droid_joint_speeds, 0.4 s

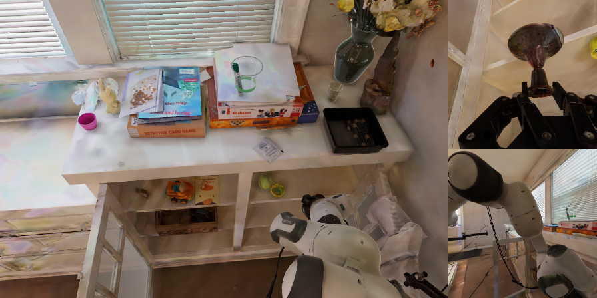R joints -45 59 5 -98 8 201 -9, 578 -519 143, 49 -44 -75, 68 74 1, 41. Camera 229 1 1135, 56 -21 -80, -33 -94 1

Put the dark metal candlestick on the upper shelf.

[0.08, 0.42, -0.05, 0.71, 0.02, -0.20, 0.00, 0.99]
